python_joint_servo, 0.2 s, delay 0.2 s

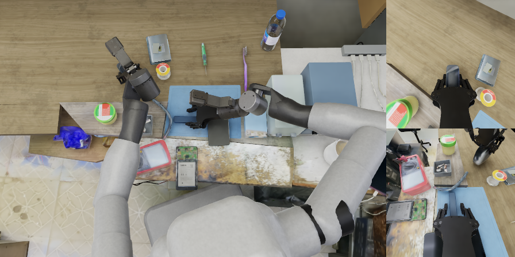R joints 61 57 -93 -99 55 16 17, 419 -89 34, 31 67 -67, 90 -43 -1, 42. L joints -50 -3 42 -51 -71 32 63, 651 62 56, 62 17 -76, 26 -97 0, 39. Camera 94 22 1142, 25 -9 -96, -35 -93 0
right.servo_j([1.057, 0.997, -1.626, -1.735, 0.964, 0.279, 0.294])
right.gripper.move(0.042)
left.servo_j([-0.867, -0.059, 0.724, -0.893, -1.245, 0.557, 1.093])
left.gripper.move(0.039)

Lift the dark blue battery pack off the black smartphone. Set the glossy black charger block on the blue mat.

right.servo_j([0.973, 1.111, -1.565, -1.966, 1.199, 0.358, -0.073])
right.gripper.move(0.052)
left.servo_j([-0.889, -0.035, 0.786, -0.891, -1.312, 0.530, 1.103])
left.gripper.move(0.000)
